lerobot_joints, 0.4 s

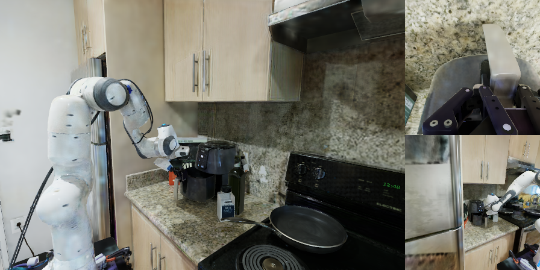R joints -19 4 40 -135 -21 157 36, 545 210 134, 32 4 -95, -2 100 3, 30. Camera -32 -728 569, 60 78 -15, 79 -61 1
{"j1.pos": -19.0, "j2.pos": 4.5, "j3.pos": 40.1, "j4.pos": -135.0, "j5.pos": -20.6, "j6.pos": 156.7, "j7.pos": 35.7, "grip.pos": 34}

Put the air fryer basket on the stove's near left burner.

{"j1.pos": -13.1, "j2.pos": -13.5, "j3.pos": 39.0, "j4.pos": -151.2, "j5.pos": -2.4, "j6.pos": 160.5, "j7.pos": 25.2, "grip.pos": 0}
